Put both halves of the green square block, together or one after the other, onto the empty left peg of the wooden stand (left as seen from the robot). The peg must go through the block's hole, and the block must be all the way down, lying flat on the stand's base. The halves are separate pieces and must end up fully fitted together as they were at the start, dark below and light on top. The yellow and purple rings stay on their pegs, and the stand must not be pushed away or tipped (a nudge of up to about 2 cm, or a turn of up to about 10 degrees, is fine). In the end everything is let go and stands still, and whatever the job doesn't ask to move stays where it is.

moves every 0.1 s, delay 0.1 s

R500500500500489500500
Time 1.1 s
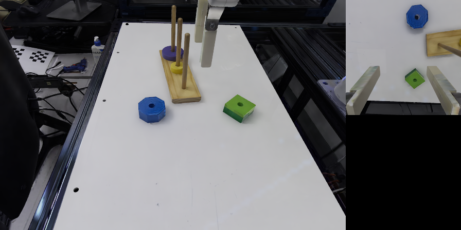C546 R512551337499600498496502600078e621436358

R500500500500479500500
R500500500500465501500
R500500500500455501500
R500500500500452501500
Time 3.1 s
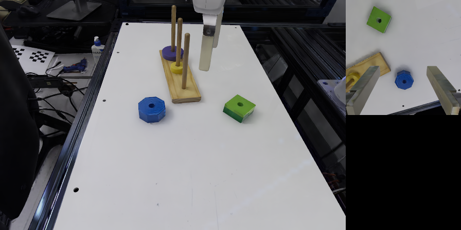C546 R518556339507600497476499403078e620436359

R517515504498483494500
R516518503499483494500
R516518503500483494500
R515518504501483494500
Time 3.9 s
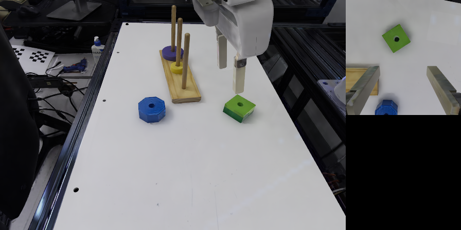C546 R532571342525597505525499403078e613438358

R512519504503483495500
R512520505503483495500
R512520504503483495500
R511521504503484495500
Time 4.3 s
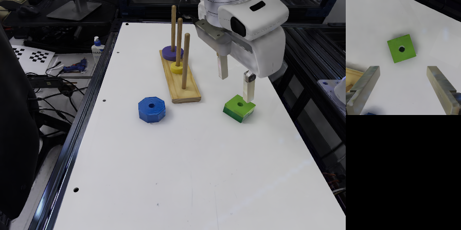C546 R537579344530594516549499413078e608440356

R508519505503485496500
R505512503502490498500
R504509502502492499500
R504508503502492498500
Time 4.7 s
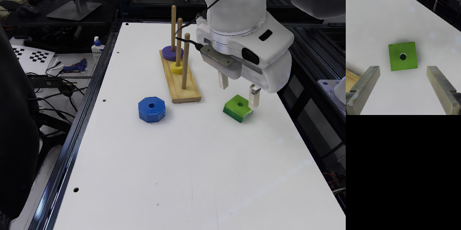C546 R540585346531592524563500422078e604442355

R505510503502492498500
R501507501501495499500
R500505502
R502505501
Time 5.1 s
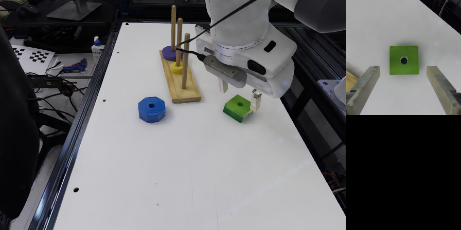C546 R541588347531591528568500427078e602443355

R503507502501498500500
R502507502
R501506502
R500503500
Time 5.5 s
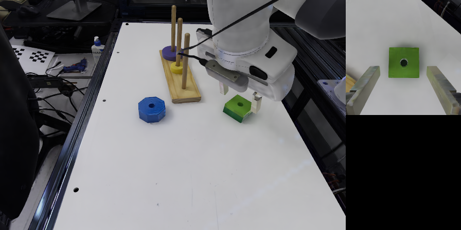C546 R543590347530591530570500428078e601443354

hold
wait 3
R501503501
R503507502
R504510503
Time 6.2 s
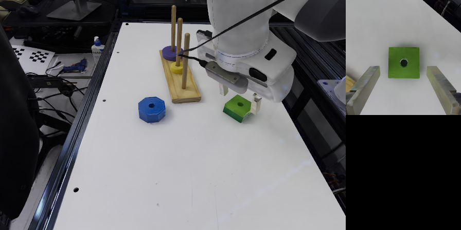C546 R543592347530591530570500428078e600444354

R503510503
R502509503
R502509503
R502510503
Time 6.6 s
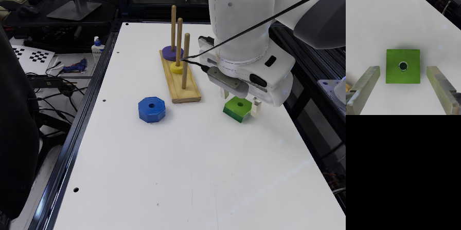C546 R544595348530591530570500428078e599444354

R502509503
R502508503
R502507503
R502507503
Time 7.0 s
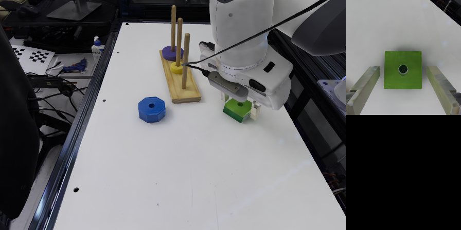C546 R545598350530591530570500428078e597445354

R502507502
R501507502
R501505501e495502506
R500503501e496501507
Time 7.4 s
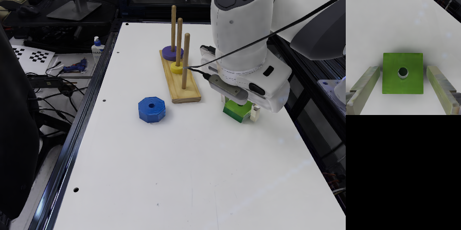C546 R546601350530591530570500428078e596446355

R500501501500499500460
R500500500500499499460
R501500499500500499460
R500500500500500500460
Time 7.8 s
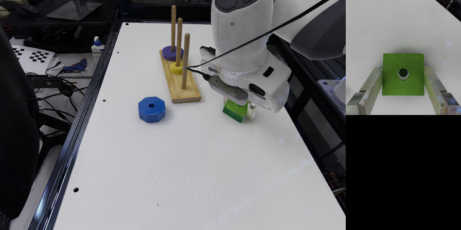C546 R546601350530590530570500429059e595446356

R500500500500500500460
R500500500500500500460
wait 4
R500492500
R500485500
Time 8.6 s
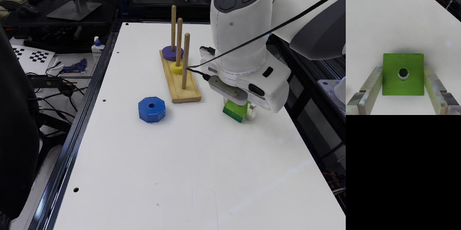C546 R546600350530590530570500428059e597445356

R499469501500502500490
R499460501499504500490
R497450502499506500490
R495447503500507500490
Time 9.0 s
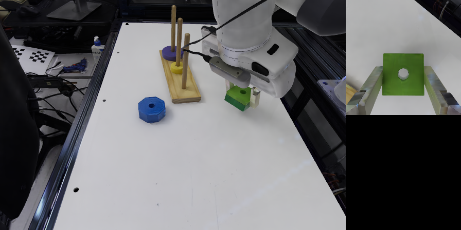C546 R545585351531591528566500425059e606441357

R490447505500506499490
R486448506499506499490
R481452509499507499490
R478453512500506499490
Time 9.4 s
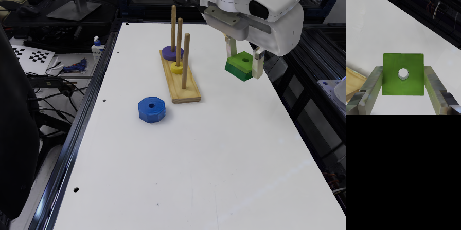C546 R539564354534591524558500418059e614438358

R472458514500506499490
R466463516500507500490
R465477517499506499490
R467488516500504499490
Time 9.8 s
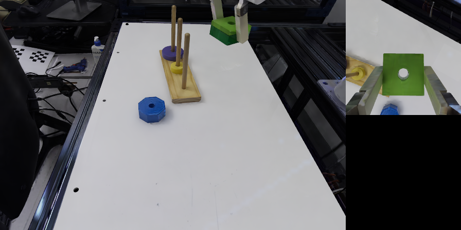C546 R526549361536591521550500413059e611439360

R471494514500504499490
R482494508
R485498508500502500490
R485503507500502500490
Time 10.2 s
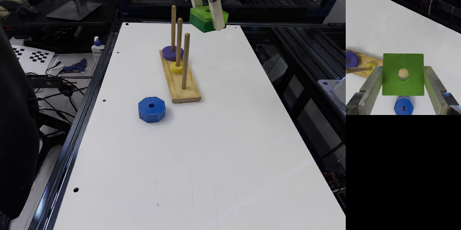C546 R518547365538591519546500411059e603442361

R482506509
R485504508500502500490
R490501504
R493500503
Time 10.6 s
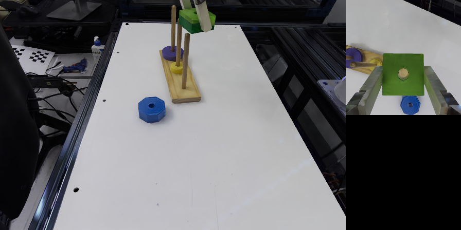C546 R512549368538591518544500410059e598445363

R494503503e492505507
R493504504e491505508
R493503505
R494502503501501500490
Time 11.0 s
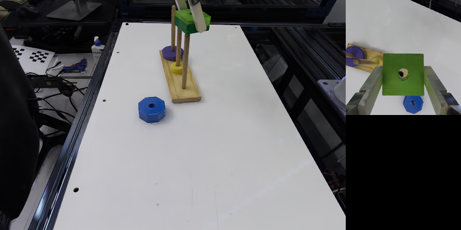C546 R510551369538591518543499410059e596446364

R495502501
R496501501
R498500501
hold
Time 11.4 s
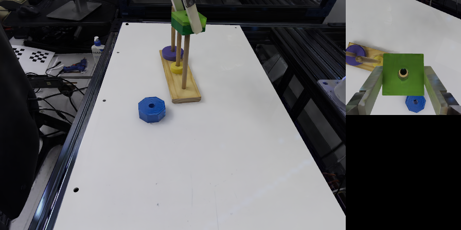C546 R508552369538591518543500410059e594447365

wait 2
R500502500
R501506499
R501509499
R500510500
R499509501
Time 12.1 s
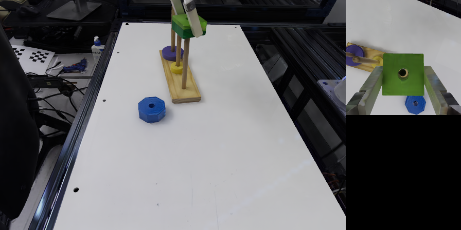C546 R509554369538591518543500410059e593447365

R499509500
R499510500
R499510500
R499514500
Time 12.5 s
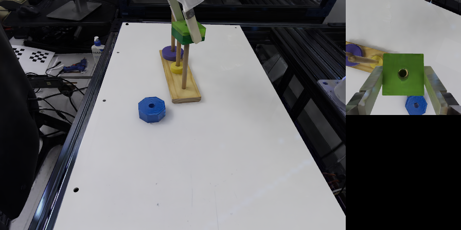C546 R509558369538591518543500410059e592448365

R500519500
R500529501e489508509
R500535501e487510510
R499524501
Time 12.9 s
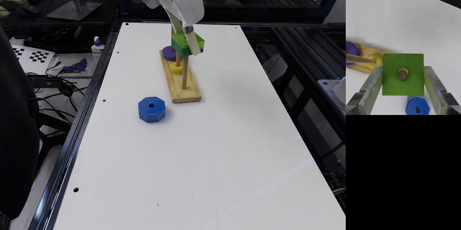C546 R509569369539590518543500410059e589450366

R499523500
R499525499
R500529499
R500530501
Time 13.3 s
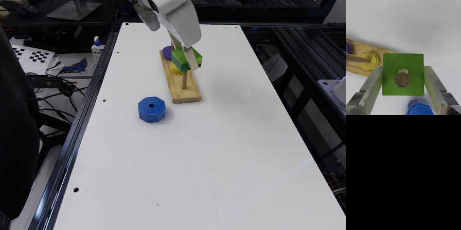C546 R509580369539590518543500410059e585454368

R499523501
R500522500
R499522500
R499515500e492508507
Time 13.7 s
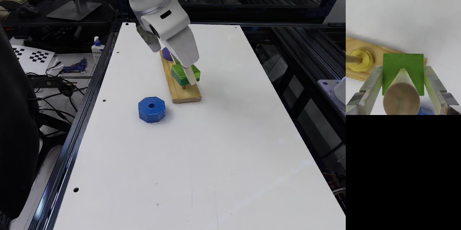C546 R509589370539591518543500410059e581457370

R499511500e494507507
R499510500
R499507500
R499505499
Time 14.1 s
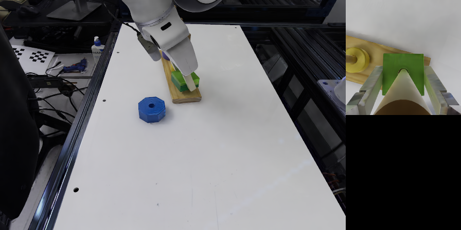C546 R510593370538591518543500410059e579460371

R499505500
R499508500
R499507500
R498504500
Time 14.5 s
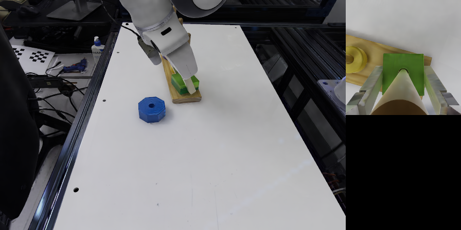C546 R510595370538591518543500410059e578461372

R498502500
R499502500
R500502500
hold
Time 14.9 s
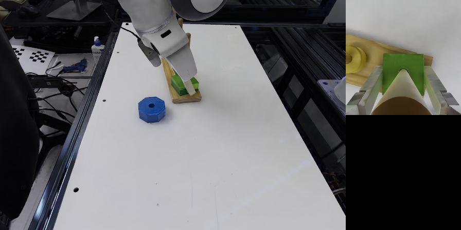C546 R510596370538591518543500410059e578461372

hold
hold
R499500500500500500520
R499500500500500500520
R499500500500500500517
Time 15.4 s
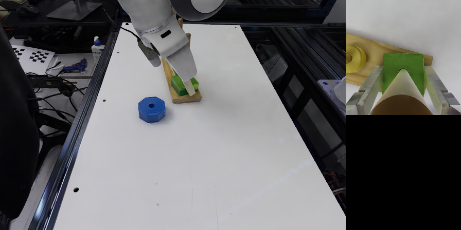C546 R509596370538591518543500410076e578461372

hold
hold
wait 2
R496496498
R493491496
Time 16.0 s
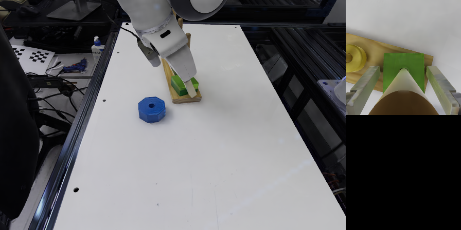C546 R509596370538591518543500410077e577461371

R485483492
R481478490
R475473487
R474471486
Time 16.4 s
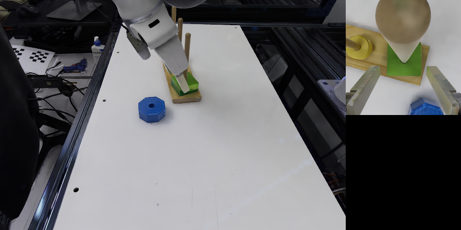C546 R501587366538591519543501410077e576462370

R472470486
R472470486
R476473488
R481476490
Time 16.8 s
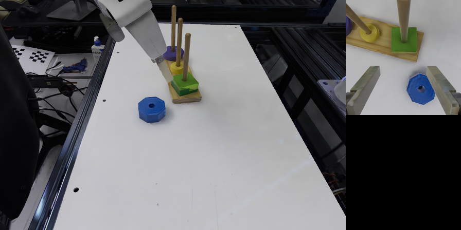C546 R490575361538591519543501410077e573466367

R489481494
R493484497
R498493498
R499498499
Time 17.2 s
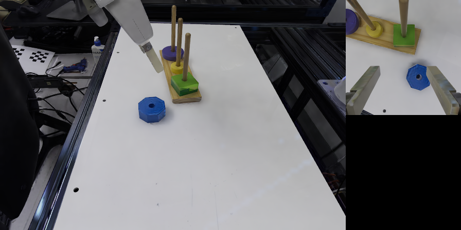C546 R486568359538591519543501410077e572468366

R500502499
hold
hold
hold
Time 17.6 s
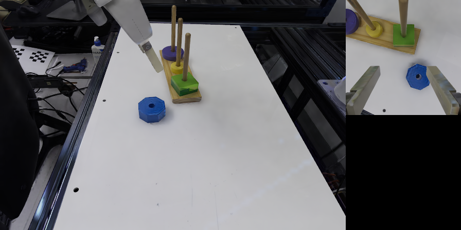C546 R486569359538590518543500410077e572468366

hold
hold
hold
hold
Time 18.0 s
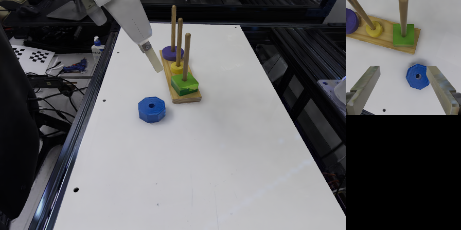C546 R486569359538591518543500410077e572468366

hold
hold
hold
hold
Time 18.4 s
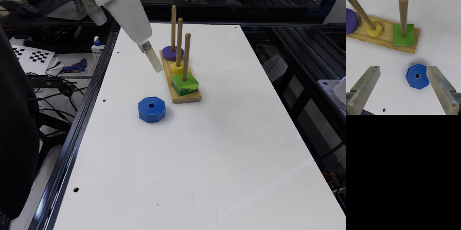C546 R486569359538591518543500410077e572468366

hold
hold
hold
hold
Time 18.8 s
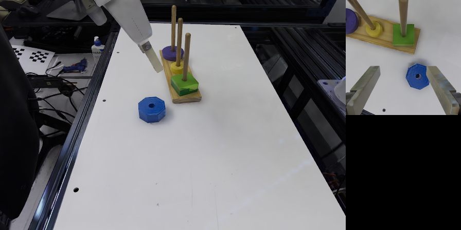C546 R486569359538591518543500410077e572468366

done
